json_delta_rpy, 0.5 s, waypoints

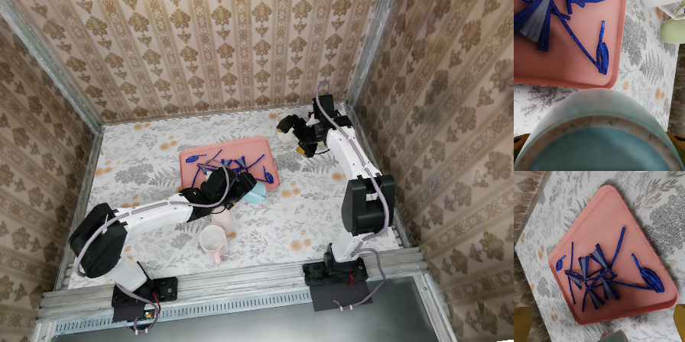R 405 -206 202, 46 50 -74, -38 -64 -67, 92. L 275 -36 120, 52 -54 -66, 21 -67 71, 78. Camera -192 -49 961, 54 -4 -84, -10 -100 -2

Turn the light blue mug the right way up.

{"right": {"position": {"x": -7.8, "y": 25.3, "z": 22.2}, "rotation": {"roll": 7.9, "pitch": -3.5, "yaw": 1.2}, "grip": 1.00}, "left": {"position": {"x": 18.2, "y": -8.3, "z": 44.1}, "rotation": {"roll": -10.0, "pitch": -4.3, "yaw": 0.3}, "grip": 0.39}}
